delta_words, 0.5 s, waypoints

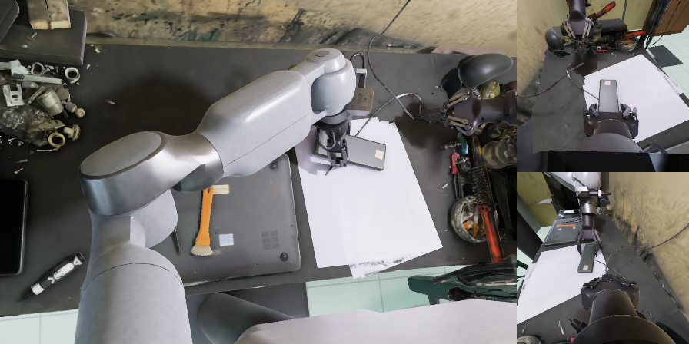R 553 782 315, -71 70 7, 10 0 100, 3. L 410 835 249, 55 83 -12, -17 -3 -98, 76. Camera 846, 24 95 21, 97 -25 0

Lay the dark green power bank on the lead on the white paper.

R right 5 up 5 tipaway 0 open 24 L left 2 up 13 away 2 ccw 1 open 5
